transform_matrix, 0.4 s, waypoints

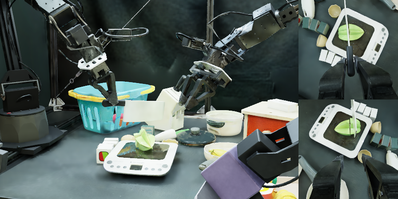R 18 18 140, -38 61 -70, 85 53 0, 31. L -76 176 160, 29 -43 -85, -84 -54 -1, 11. Camera -879 -115 334, 95 24 -20, 24 -97 0
right matrix: -0.370 0.849 -0.377 0.018 0.592 0.528 0.608 0.018 0.716 0.001 -0.698 0.140; gripper: 0.031
left matrix: 0.457 -0.842 0.286 -0.076 -0.721 -0.539 -0.435 0.176 0.520 -0.008 -0.854 0.160; gripper: 0.011

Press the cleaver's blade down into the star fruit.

right matrix: -0.393 0.851 -0.349 0.011 0.633 0.526 0.568 0.030 0.667 0.002 -0.745 0.134; gripper: 0.026
left matrix: 0.449 -0.847 0.284 -0.076 -0.726 -0.531 -0.438 0.171 0.522 -0.010 -0.853 0.155; gripper: 0.000
